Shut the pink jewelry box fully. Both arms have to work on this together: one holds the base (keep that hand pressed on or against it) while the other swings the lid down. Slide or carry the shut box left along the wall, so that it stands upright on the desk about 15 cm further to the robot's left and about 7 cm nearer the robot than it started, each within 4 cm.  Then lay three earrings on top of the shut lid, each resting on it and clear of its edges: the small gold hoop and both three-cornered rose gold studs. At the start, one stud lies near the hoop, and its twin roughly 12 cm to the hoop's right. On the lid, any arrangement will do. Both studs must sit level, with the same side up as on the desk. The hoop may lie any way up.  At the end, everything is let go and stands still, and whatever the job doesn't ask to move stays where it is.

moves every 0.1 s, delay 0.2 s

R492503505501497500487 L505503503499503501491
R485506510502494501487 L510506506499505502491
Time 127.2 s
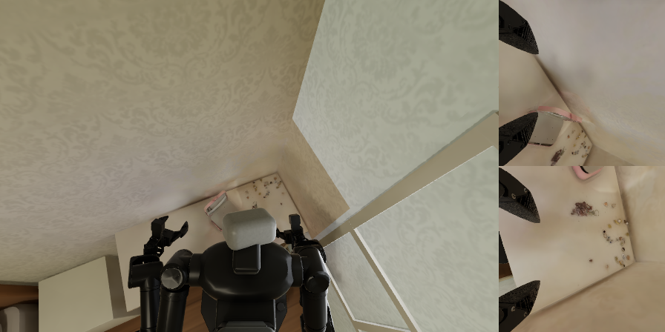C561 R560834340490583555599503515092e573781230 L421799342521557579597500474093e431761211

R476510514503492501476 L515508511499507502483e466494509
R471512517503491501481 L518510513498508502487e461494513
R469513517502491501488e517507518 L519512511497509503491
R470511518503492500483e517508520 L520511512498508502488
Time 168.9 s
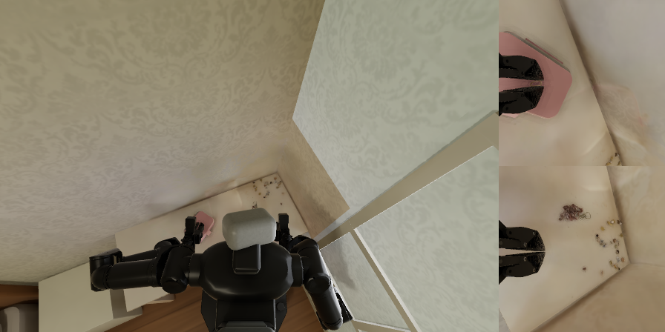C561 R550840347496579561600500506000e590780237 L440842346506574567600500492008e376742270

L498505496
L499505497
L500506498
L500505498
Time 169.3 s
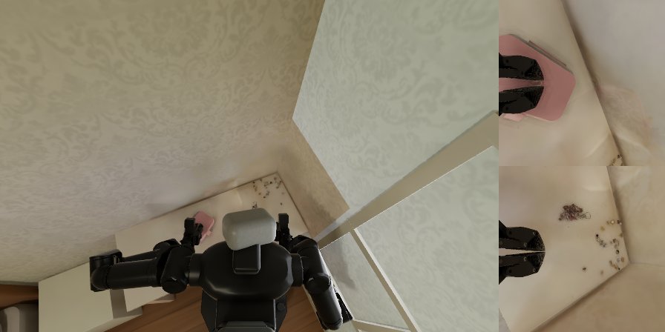C561 R550840347496579561600500506000e590780237 L439844345506574567600500492008e376742270

L500503498
L501501499
L501501499
L501501498
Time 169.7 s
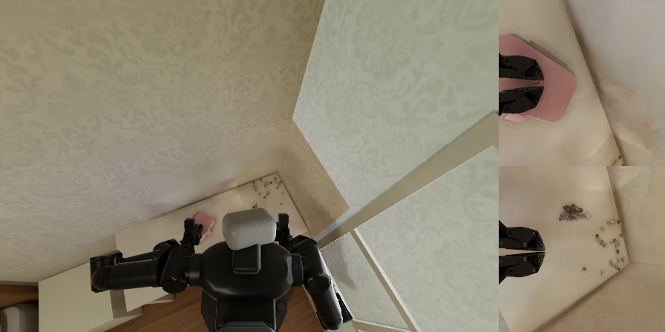C561 R550840347496579561600500506000e590780237 L439845345506574567600500492008e376743269

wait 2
L501501499500501500519
L500501499500501500519
L500501499499500500516
L500501499499500500507
hold
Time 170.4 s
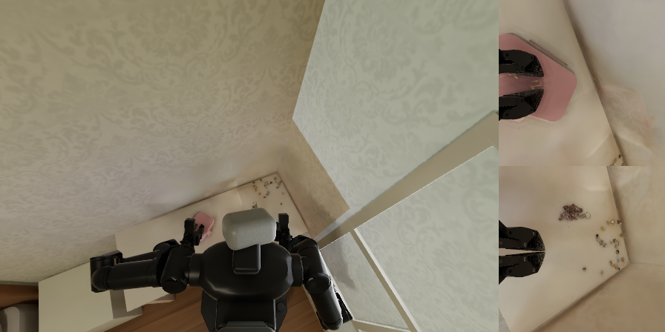C561 R550840347496579561600500506000e590780237 L439845345506574567600500491022e376743269

hold
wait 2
L501494499
L501488499
L505483504
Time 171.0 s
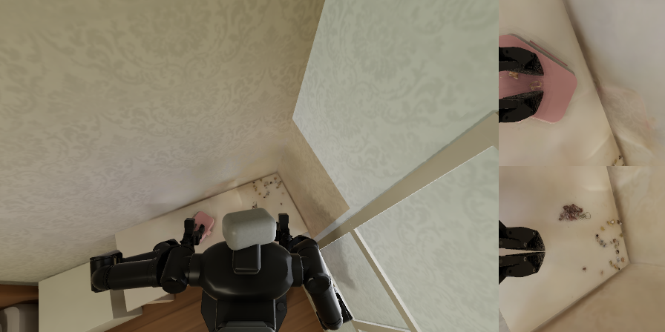C561 R550840347496579561600500506000e590780237 L439845344506574567600500492025e376742270

L509482509
L520486517502502500500
L527490524502503500500
L531491526502503499500
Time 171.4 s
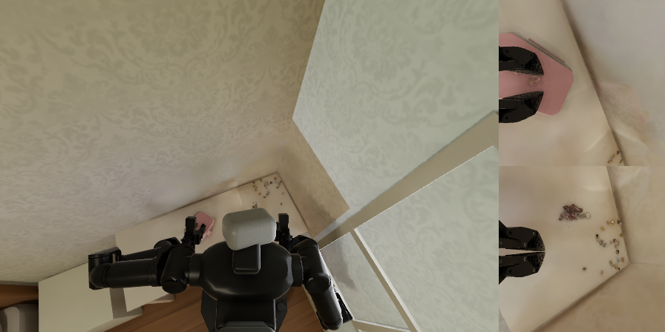C561 R550840347496579561600500506000e590780237 L442840345507575566600500490026e376741271

L531492528503504499500
L531496527503506499500
L530500526503506499500
L518499518503503499500e512521501
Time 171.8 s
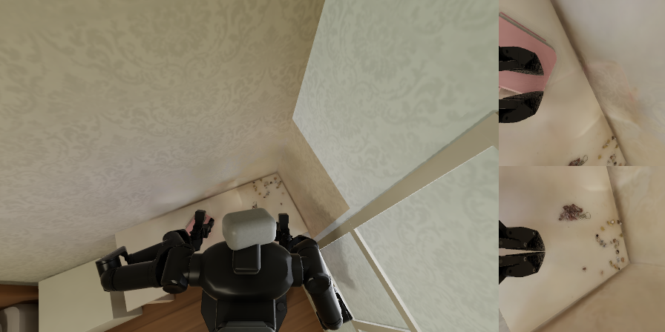C561 R550840347496579561600500506000e590780237 L454839353511575566599500483026e380753271

L518499517502504499500
L523501520502506499500
L530499526503507499500
L518499516502504500500
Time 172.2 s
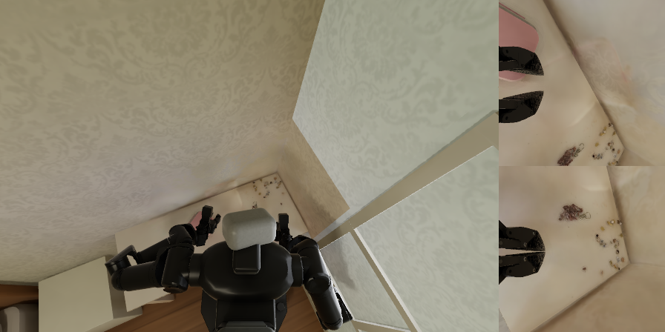C561 R550840347496579561600500506000e590780237 L463840360518573566597499475026e385762273

L518499517502504499500
L524502520501506499500
L530500525502506499500e523523516
L518498517502503500500e516515509
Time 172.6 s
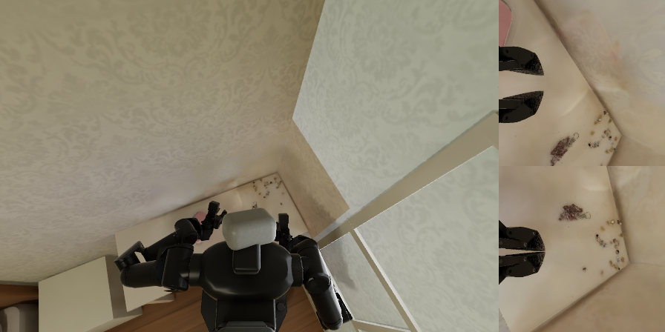C561 R550840347496579561600500506000e590780237 L472841367524572565594498467026e391769277

L518499516502504499500
L523501521502506500500
L530501524502507499500
L519499516502504499500
